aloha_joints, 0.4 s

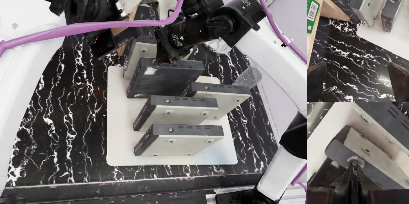R joints 36 116 118 -63 0 0, 376 -24 213, 41 30 -86, 60 -80 1, 5. L joints -18 92 99 -53 28 43, 372 125 307, 45 -64 -62, -89 -38 -26, 86. Camera 5 202 697, 42 -33 -85, -14 -94 29
[-0.317, 1.599, 1.736, -0.919, 0.492, 0.759, 0.99, 0.636, 2.024, 2.066, -1.092, 0.007, -0.005, 0.06]

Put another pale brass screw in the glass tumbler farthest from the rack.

[-0.405, 1.744, 1.907, -0.999, 0.570, 0.734, 0.84, 0.437, 1.746, 1.844, -1.049, -0.018, 0.061, 0.00]
